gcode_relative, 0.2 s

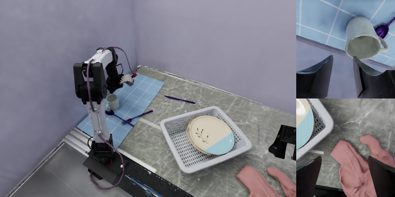R 267 -319 233, 65 11 -76, 18 -98 1, 86. L 321 495 121, 6 -9 -99, -92 -39 -2, 37. Camera -120 6 703, 60 33 -73, 48 -88 -1

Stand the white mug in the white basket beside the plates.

T1 G91 G1 X0.0 Y0.0 Z0.0 A0.0 B0.0 C0.0 S85.9
T2 G91 G1 X0.1 Y-0.2 Z-0.3 A0.0 B0.3 C0.1 S38.4
